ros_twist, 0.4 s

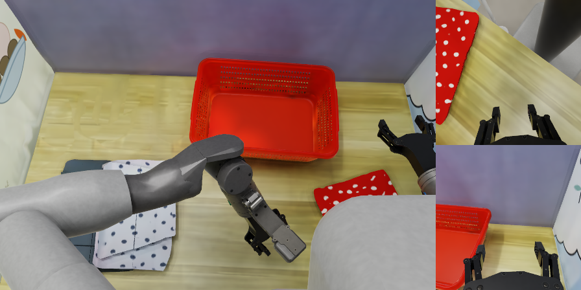R 462 -231 218, 95 14 -27, 14 -99 -2, 72. L 241 30 103, -29 -41 -87, -65 75 -14, 41. Camera 28 147 980, 45 0 -89, 0 -100 0

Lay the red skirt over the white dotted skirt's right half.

right_twist: {linear: {x: 0.000, y: 0.000, z: 0.000}, angular: {x: 0.00, y: 0.00, z: 0.00}}
right_gripper: {position: 0.072}
left_twist: {linear: {x: 0.015, y: -0.112, z: -0.016}, angular: {x: 0.05, y: -0.18, z: -0.27}}
left_gripper: {position: 0.042}
